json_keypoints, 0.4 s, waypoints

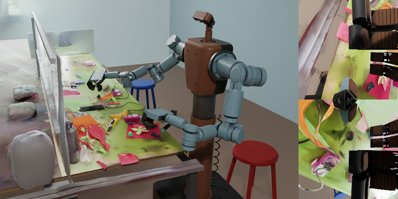R 530 -667 90, -30 -22 -93, -45 89 -7, 49, tips -73 -71 110, -82 -129 117, -60 -143 115, -14 -82 62, 5 -92 54. L 402 232 141, 7 -3 -100, 65 -76 7, 47, tips -74 76 107, -78 130 114, -56 143 112, -12 82 60, 8 92 53. Camera 946 1615 842, -32 -88 -34, -94 34 0
{"right": {"points": [566.4, -640.2, 201.4, 545.6, -697.3, 92.4, 515.0, -635.9, 87.8], "thumb": [-72.9, -71.0, 109.9], "index": [-82.3, -129.1, 117.3], "middle": [-60.5, -143.0, 115.3], "ring": [-14.3, -81.9, 61.6], "little": [5.4, -92.3, 53.6]}, "left": {"points": [393.4, 235.6, 260.3, 423.3, 206.3, 143.0, 380.2, 257.1, 138.4], "thumb": [-74.0, 75.6, 106.7], "index": [-78.4, 130.5, 113.5], "middle": [-56.0, 143.5, 112.4], "ring": [-12.0, 82.0, 60.3], "little": [8.3, 91.6, 53.1]}}

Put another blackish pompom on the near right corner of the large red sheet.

{"right": {"points": [572.0, -664.5, 174.1, 547.2, -721.4, 65.4, 519.4, -655.9, 60.9], "thumb": [-72.7, -71.4, 109.6], "index": [-82.2, -128.8, 117.2], "middle": [-60.3, -142.7, 115.2], "ring": [-14.3, -81.9, 61.7], "little": [5.4, -92.0, 52.7]}, "left": {"points": [392.6, 235.9, 260.5, 424.7, 205.7, 143.6, 379.8, 258.6, 138.3], "thumb": [-73.6, 76.0, 106.3], "index": [-78.4, 130.3, 113.5], "middle": [-55.5, 142.2, 112.2], "ring": [-12.1, 82.3, 61.0], "little": [8.3, 91.5, 52.9]}}
